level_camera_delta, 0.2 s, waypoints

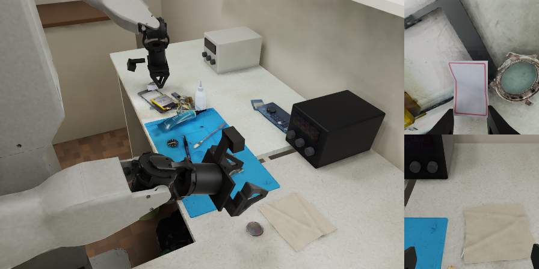R 97 453 438, 84 38 38, 41 0 -91, 89. L -154 552 1012, -3 99 12, -22 -12 97, 26. Camera 583, 0 61 79, 100 0 0

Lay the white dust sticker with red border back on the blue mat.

R499499502 L500495500499500500495
